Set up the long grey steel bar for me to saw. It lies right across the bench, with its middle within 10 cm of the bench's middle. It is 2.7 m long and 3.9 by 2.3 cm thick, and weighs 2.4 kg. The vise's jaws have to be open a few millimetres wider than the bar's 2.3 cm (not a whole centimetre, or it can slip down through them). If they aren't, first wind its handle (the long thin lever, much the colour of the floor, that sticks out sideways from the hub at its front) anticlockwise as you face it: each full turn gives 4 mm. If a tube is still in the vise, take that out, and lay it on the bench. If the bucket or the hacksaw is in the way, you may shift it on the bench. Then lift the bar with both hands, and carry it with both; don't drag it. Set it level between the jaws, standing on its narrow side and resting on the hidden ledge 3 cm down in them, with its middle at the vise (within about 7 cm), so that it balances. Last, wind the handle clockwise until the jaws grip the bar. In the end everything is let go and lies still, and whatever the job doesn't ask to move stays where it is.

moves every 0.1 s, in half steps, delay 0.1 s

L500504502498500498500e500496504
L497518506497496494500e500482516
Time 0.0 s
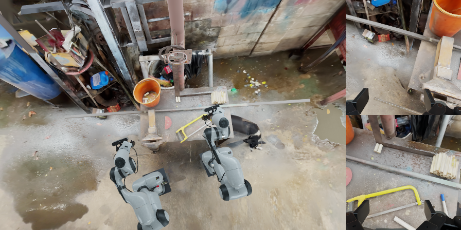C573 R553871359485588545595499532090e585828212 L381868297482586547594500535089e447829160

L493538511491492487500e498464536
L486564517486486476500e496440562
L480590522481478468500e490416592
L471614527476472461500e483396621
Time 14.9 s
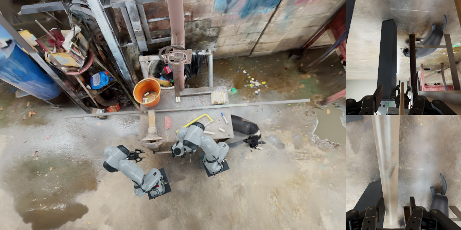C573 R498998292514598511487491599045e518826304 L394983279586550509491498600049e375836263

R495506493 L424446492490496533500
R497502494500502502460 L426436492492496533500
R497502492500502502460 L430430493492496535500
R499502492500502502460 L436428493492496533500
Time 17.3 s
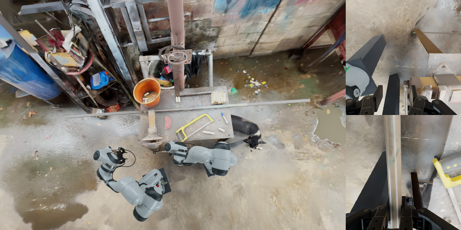C573 R502942291540591505490499599018e561801260 L373896272529595505494497600049e442806192

R456394501497500506490 L486466497494492503500
R456404499497500506490 L486474497492492503500
R448400499495500510490 L488476497492492503500
R442398498495500514490 L488476497494492503500
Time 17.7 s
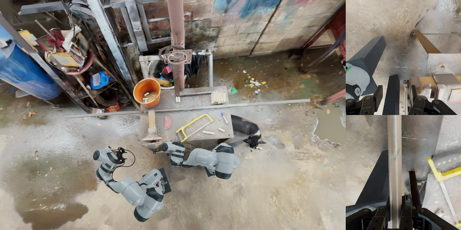C573 R498931290541591506489499599018e565801256 L373895272529596505493497600049e443806192

R442406498496502516490 L488476497494492501500
R434404497496500518490 L488478497494494501500
R428402496496500520490 L490484499
R430410497496500518490 L494494501
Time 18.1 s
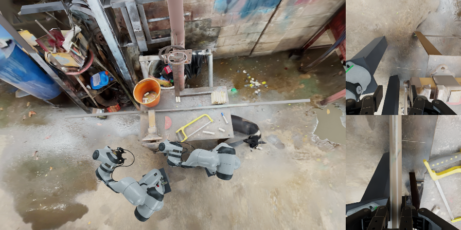C573 R491921290538592505490499599018e567801255 L372892272527596503490499600049e443806193

R424410496494500519490 L496502502
R420412496494500517490 L498506502
R426422496494500517490 L498506502
R420424496494500515490 L498506502
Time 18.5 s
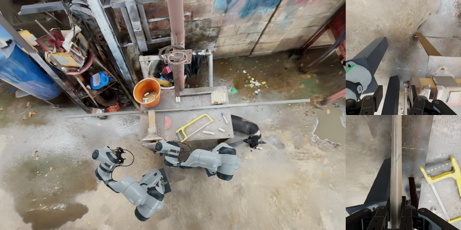C573 R483912289533594505490498599018e567801255 L372891272527596503490500599049e444806193

R418426495495500514490 L498504502
R426434496493500511490 L498502502
R420436496493502509490
R414436495493502507490
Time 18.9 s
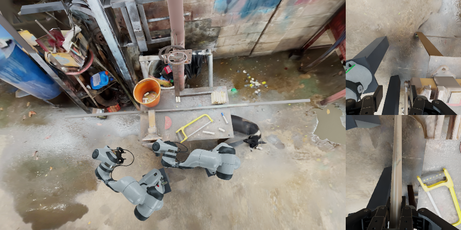C573 R473904288526596505489497599018e566801256 L372892272528596502490501599049e443806194

R420440496493502507490
R418444495493500505490
R422450496495500506490
R428454496496500504490
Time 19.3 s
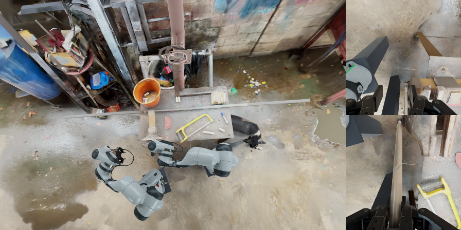C573 R462897286521598504490499599018e561801261 L372892272528596502490501599049e443806194

R434458497496500504490
R448464499
R454468499498500504490
R458470500
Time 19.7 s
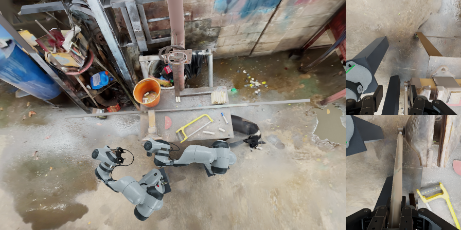C573 R455894286520598503490499599018e557801264 L372892272528596502490501599049e443806194

R462472500
R462472500
R460472500498500504490
R458472500497500506490
